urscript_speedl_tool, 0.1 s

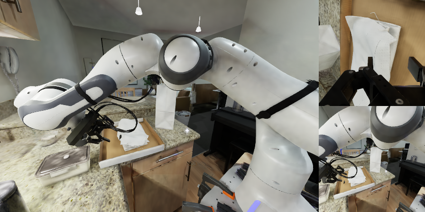R -242 314 483, 58 69 44, -55 72 -42, 60. Camera 418, 1 29 96, 100 -2 0

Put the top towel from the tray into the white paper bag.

speedl(in_tool([-0.003, -0.003, 0.001, 0.01, -0.02, 0.01]), a=5)
rq_move(86)
